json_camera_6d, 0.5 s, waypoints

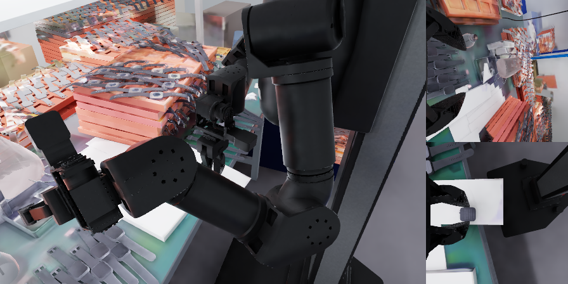R -1 116 964, 0 81 59, -60 47 -65, 32. L -299 103 615, -56 12 82, 72 -41 55, 92. Camera 683, 0 -81 -59
{"right": {"position": [-0.001, 0.116, 0.964], "rotation": [0.799, 0.357, -0.484, -0.602, 0.469, -0.646], "gripper": 0.032}, "left": {"position": [-0.299, 0.103, 0.615], "rotation": [-0.400, -0.905, -0.145, 0.725, -0.409, 0.554], "gripper": 0.092}}

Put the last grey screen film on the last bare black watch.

{"right": {"position": [0.010, -0.001, 1.085], "rotation": [0.804, 0.354, -0.478, -0.594, 0.471, -0.652], "gripper": 0.028}, "left": {"position": [-0.299, 0.103, 0.615], "rotation": [-0.400, -0.905, -0.145, 0.725, -0.409, 0.554], "gripper": 0.092}}
